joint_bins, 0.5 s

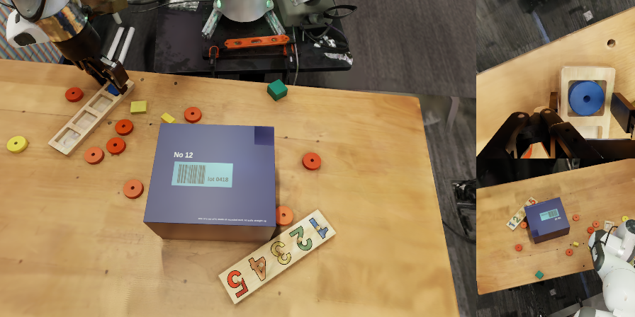R joints -23 10 -16 -132 10 135 -16, 394 -299 22, -5 13 -99, 51 86 9, 53. Camera 847 -32 556, -45 1 -89, 2 100 1

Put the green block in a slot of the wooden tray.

128 128 128 128 128 128 128 162
